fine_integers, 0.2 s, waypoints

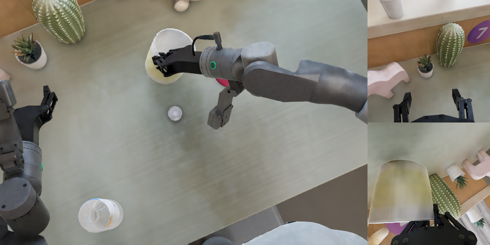R 469 -32 121, 54 56 -63, -34 83 44, 6. L 473 226 203, 82 -13 -56, -16 -99 0, 72. Camera 173 40 1038, 16 -7 -98, -40 -92 0
46927,-3178,12055,-2265,23523,7268,559,47288,22609,20302,27060,-2163,14349,7240

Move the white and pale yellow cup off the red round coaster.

47518,-3187,10879,-3876,23603,5773,0,47288,22609,20303,27060,-2163,14349,7240
